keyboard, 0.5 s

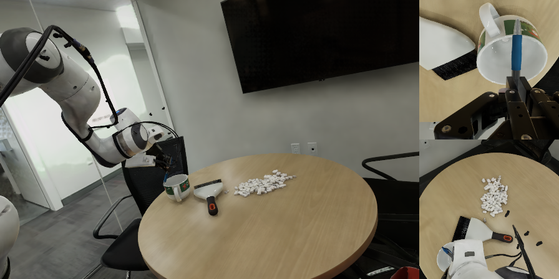R -281 346 976, 19 88 44, -92 -1 40, 10. Camera 514, -6 26 96, 97 24 0

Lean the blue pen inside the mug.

> d6 f1 w23 i3 l1 x10
